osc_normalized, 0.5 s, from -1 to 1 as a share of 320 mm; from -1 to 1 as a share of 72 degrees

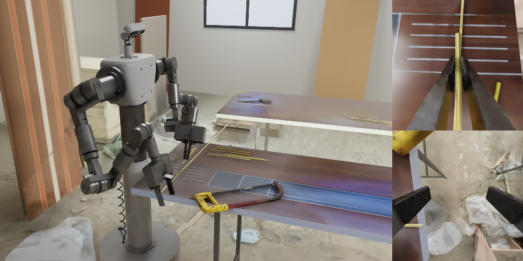R 400 -438 59, 27 -1 -96, -1 -100 1, 94. L 325 -18 60, 1 -51 -86, -100 -3 0, 9. Camera 984 -1680 867, -32 88 -34, 94 34 0

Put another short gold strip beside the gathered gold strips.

[0.000, 0.000, 0.000, 0.000, 0.000, 0.000, -0.99, 0.406, 0.258, -0.003, 0.002, -0.003, 0.646, 1.00]
